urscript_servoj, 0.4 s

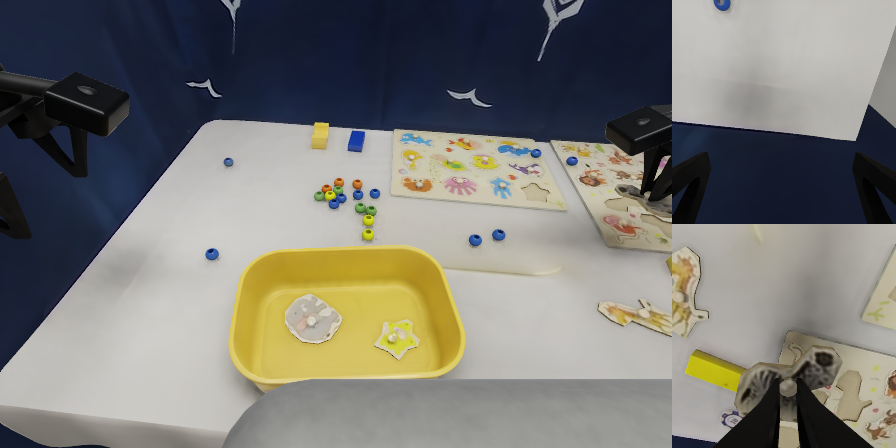R joints -105 80 -96 -103 11 3 -78, 386 -343 115, -1 1 -100, 99 13 -1, 10. L joints -95 106 -73 -128 9 13 -92, 304 341 179, -4 0 -100, -100 -1 4, 90. Torso joints 400. Base. Camera 61 61 390, 70 0 -72, 0 -100 0
servoj([-1.8375, 1.4039, -1.6708, -1.7897, 0.1916, 0.0540, -1.3569]) # right
rq_move(226) # right
servoj([-1.6547, 1.8555, -1.2821, -2.2330, 0.1621, 0.2313, -1.6022]) # left
rq_move(1) # left
set_torso([0.400])
set_base([0.000, 0.000, 0.0000])

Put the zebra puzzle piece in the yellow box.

servoj([-1.9147, 1.4051, -1.7144, -1.9706, 0.2200, 0.2140, -1.3533]) # right
rq_move(255) # right
set_base([0.000, 0.000, -0.0003])
